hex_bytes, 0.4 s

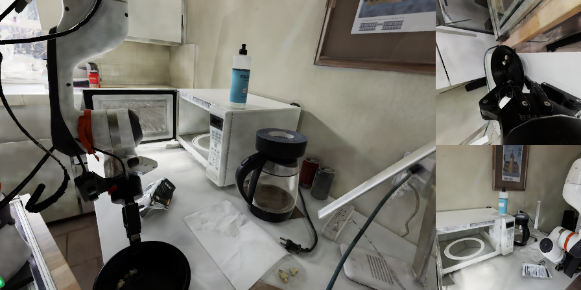R -154 414 365, 37 64 -67, -31 77 56, 32. Camera 468, 3 37 93, 100 -8 0

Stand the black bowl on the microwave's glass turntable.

7FE7FC8037FF7FF7F2FFF
